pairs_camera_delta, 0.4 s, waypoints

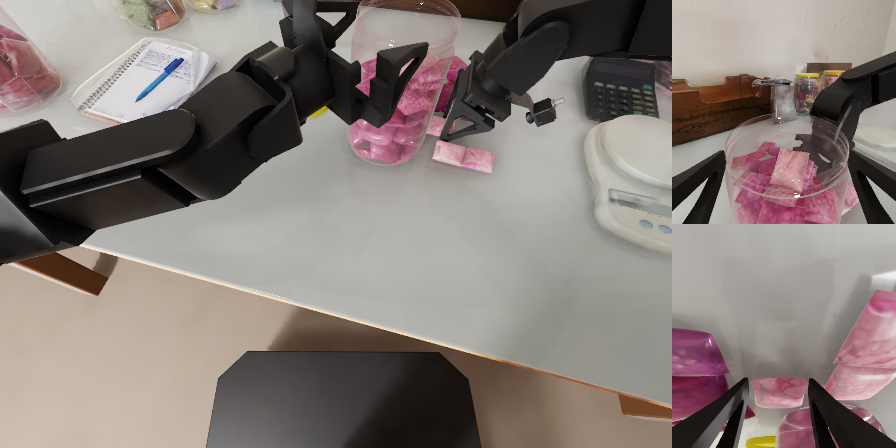R 184 -161 485, -33 38 86, -29 83 -48, 46. L 48 -200 312, 76 -61 23, 65 67 -37, 97. Base. Camera 357, 1 -49 -87

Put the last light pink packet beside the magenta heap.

R: position x=-1 y=-3 z=+0 rotation rx=+0.4 ry=+0.0 rz=+0.0 grip=+1 | L: grip=-2
